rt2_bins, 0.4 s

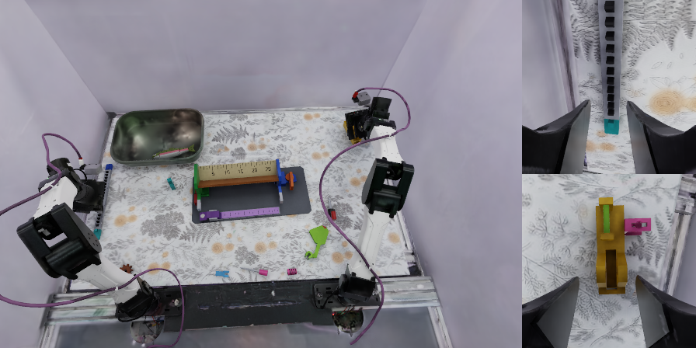R 593 -441 70, 70 4 -71, 18 -98 12, 62. L 305 522 53, 25 15 -96, 4 -99 -14, 38. Camera -81 -27 966, 48 -3 -88, -4 -100 1

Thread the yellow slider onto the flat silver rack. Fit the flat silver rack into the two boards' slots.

0 128 128 127 129 128 129 84 128 128 128 128 128 128 153
